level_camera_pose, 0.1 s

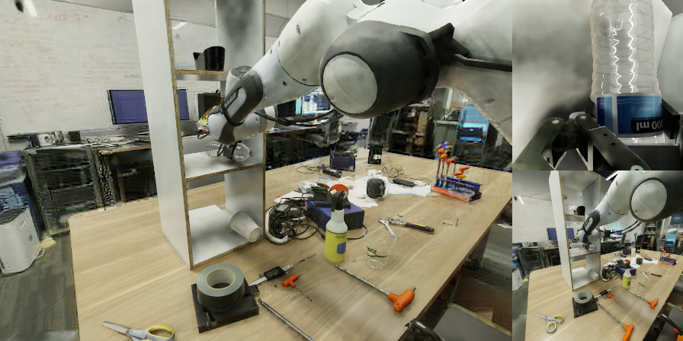R -84 202 903, -16 76 63, 40 -54 75, 55. Camera 551, 0 29 96, 100 1 0
R479551476484576563540446575055

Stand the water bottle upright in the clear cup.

R480549474483576562539447575015
